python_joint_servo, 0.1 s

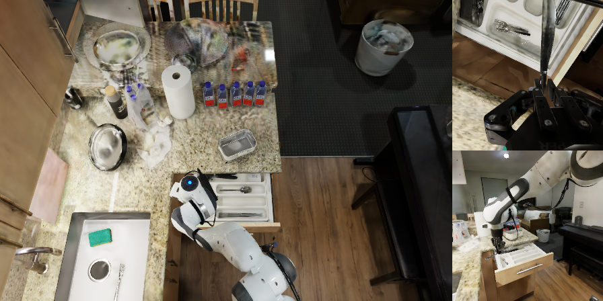R joints 31 32 2 -92 0 129 -80, 590 386 59, 4 4 -100, -91 -40 -5, 13. Camera 105 257 1585, 46 -2 -89, -4 -100 1
arm.servo_j([0.546, 0.567, 0.035, -1.610, 0.005, 2.244, -1.398])
arm.gripper.move(0.013)

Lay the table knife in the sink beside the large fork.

arm.servo_j([0.692, 0.611, 0.089, -1.563, -0.003, 2.294, -1.572])
arm.gripper.move(0.000)
